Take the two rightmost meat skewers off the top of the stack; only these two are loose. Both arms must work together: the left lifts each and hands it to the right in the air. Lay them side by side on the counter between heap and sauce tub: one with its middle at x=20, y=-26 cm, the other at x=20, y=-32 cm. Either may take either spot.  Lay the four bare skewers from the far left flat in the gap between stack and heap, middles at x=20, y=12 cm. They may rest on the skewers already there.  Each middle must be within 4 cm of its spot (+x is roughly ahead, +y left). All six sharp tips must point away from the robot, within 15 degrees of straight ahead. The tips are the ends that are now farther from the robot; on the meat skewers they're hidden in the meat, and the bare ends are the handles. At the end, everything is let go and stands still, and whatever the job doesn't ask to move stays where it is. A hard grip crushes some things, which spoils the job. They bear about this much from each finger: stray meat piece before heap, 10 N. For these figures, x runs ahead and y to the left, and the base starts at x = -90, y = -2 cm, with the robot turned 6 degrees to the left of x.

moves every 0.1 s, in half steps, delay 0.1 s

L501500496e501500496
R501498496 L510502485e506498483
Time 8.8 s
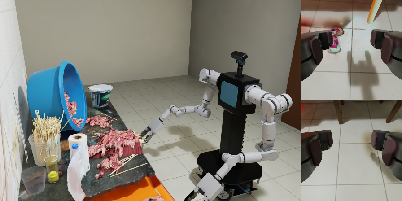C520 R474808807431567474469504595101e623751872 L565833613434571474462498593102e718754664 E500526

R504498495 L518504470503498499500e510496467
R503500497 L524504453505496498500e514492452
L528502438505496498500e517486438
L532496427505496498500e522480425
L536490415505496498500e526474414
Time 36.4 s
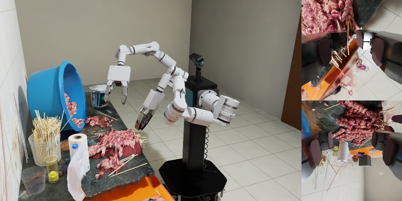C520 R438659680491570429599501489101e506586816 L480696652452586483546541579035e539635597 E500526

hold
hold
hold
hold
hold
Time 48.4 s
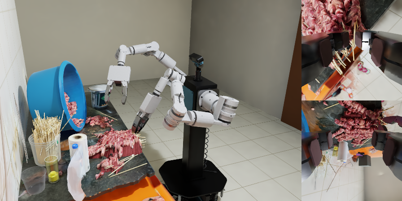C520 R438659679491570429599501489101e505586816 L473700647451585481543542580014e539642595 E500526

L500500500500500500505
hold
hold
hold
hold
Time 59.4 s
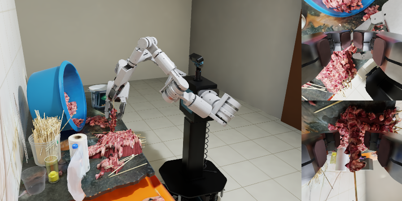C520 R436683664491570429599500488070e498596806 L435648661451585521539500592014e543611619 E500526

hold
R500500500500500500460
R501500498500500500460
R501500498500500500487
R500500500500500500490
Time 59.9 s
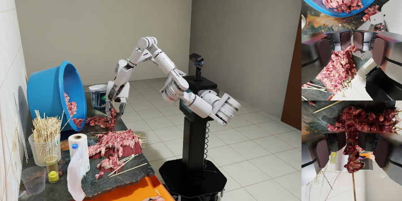C520 R436684663491570429599500488020e498596806 L435648661451585521539500592014e543611619 E500526

hold
hold
hold
hold
hold
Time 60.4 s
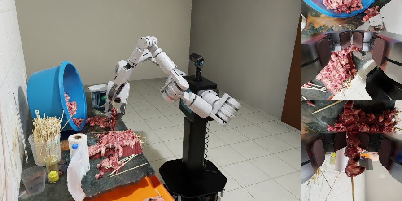C520 R437684663491570429599500488017e497596806 L435647661451585521539500592014e543611619 E500526

hold
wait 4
L500498500499500502540
L500498500499500502540
L504498499500500500540
L509496497500498500540
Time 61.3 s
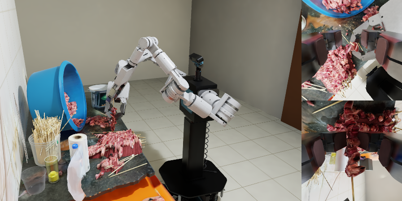C520 R437684663491570429599500488017e497596806 L435647661451585520540501592071e543611618 E500526

L512496495500500500531
L514494494500500500513
L514494494
L514494494
L512494493
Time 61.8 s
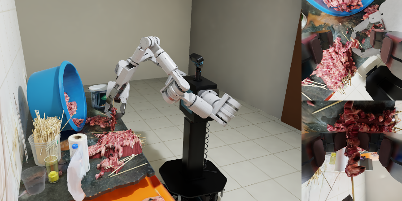C520 R437684663491570429599500488017e497596806 L439646660451585520539501592101e544611615 E500526

L510494495
L509496497
L509496497
L507496496
L507496496
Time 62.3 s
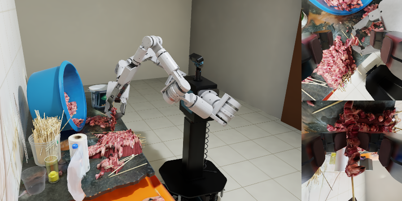C520 R436684663491570429599500488017e497596806 L441645659451585520539501592101e545611612 E500526

L507498498
L507498498
L505496497
L505496497
L504498499
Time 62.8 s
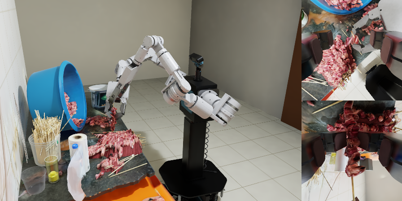C520 R436684663491570429599500488017e497596806 L443645658451585520539501592101e545611611 E500526

L505498497
L505498497
L505498497
L504498499
L503498497
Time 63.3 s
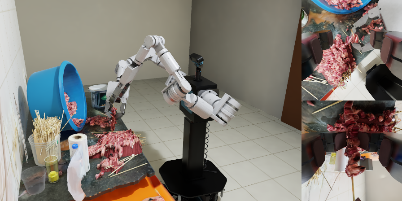C520 R436684663491570429599500488017e497596806 L444644658451585520539501592101e545611610 E500526

L504498499
L505498497
L505496497
L502498499
hold
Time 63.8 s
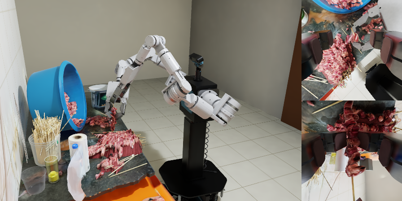C520 R436684663491570429599500488017e497596806 L445644657451585520539501592101e546611609 E500526

hold
hold
hold
hold
hold
hold
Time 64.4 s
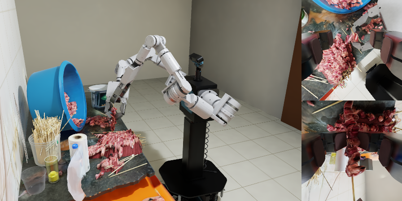C520 R436684663491570429599500488017e497596806 L445644657451585520539501592101e546613606 E500526

L504504493502498501500e500508487
L509514476507492498500e500522465
L517530455512482495500e500538442
L524540434516474494500e504554422
L529546421516472494500e509566411
L532546413516468496500e515570413
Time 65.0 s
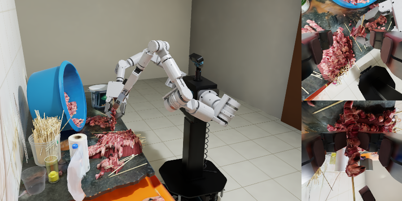C520 R436684663491570429599500488017e497596806 L450652645450584521522488597101e547622594 E500526

L532542420515470498500e521568421
L528534433513476500500e521556435
L519522458508484500500e516536461
L508508481e506516485
L501502496
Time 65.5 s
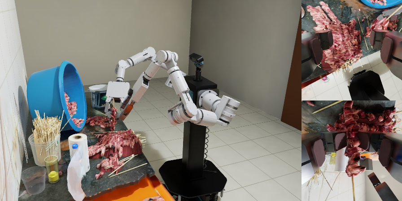C520 R437684663491570429599500488017e497596805 L456659631447583519503479598101e551634579 E500526

hold
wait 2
R502500501501498502500e501500498
R507502506505488510500e503498497
R511504514513476520500e504500493
R510506522518466532500e505498491
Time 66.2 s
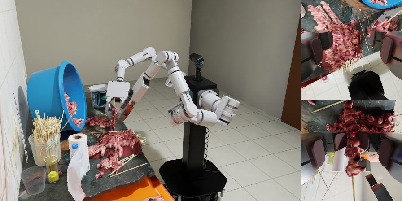C520 R437685665492573432600509497017e498596805 L456659630447583519503479598101e551634579 E500526

R507508531522458540500e507498490
R498512548529452544500e506498485
R484508560534446548500e507500483
R472506575538446549500e508500481
R457502589540446547500e509498484
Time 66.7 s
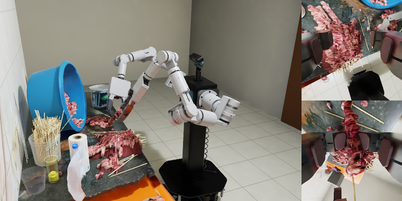C520 R435688680486586450578541548017e500595801 L456659630447583519503479598101e551634579 E500526

R445494603543448544500e509500482
R436484612546454541500e510500480
R433474620548458535500e508500479
R435466621547462531500e508502481
R440462620545468524500e509500484
